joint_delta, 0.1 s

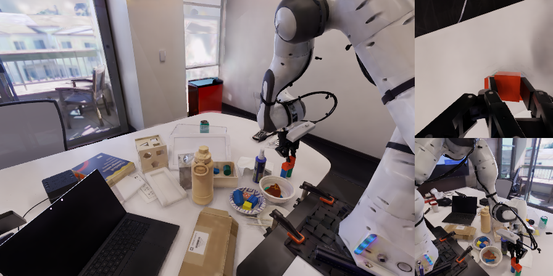R joints 7 43 -35 -130 12 156 -21, 365 -313 126, -30 -21 -93, 20 94 -27, 32. Camera 44 530 667, 65 -60 -48, -67 -74 1

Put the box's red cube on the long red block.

R488523510517508525503468
